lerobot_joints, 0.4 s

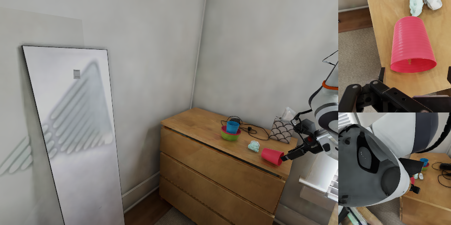R joints -10 13 -37 -150 105 147 37, 332 -304 60, 58 0 -81, -2 -100 -1, 89. Camera 164 589 516, 71 -60 -36, -62 -78 7
{"j1.pos": -9.7, "j2.pos": 12.9, "j3.pos": -37.1, "j4.pos": -150.1, "j5.pos": 105.0, "j6.pos": 146.9, "j7.pos": 36.8, "grip.pos": 100}

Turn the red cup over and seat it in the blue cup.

{"j1.pos": -9.7, "j2.pos": 20.7, "j3.pos": -34.5, "j4.pos": -146.0, "j5.pos": 110.6, "j6.pos": 144.3, "j7.pos": 34.0, "grip.pos": 100}
